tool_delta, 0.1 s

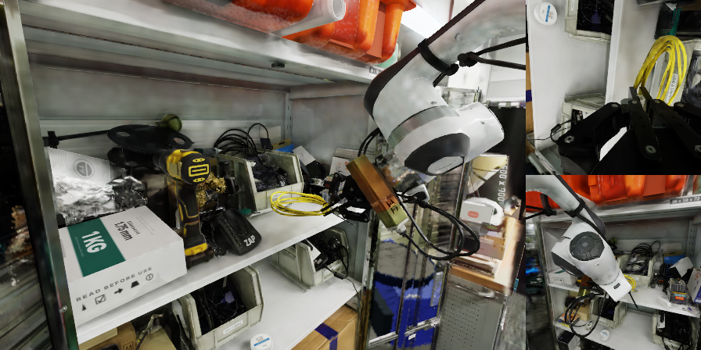R 157 214 587, -60 64 48, -50 -77 41, 8. Camera 603, 0 21 98, 100 -1 0

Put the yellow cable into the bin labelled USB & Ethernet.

R499517484503496503492
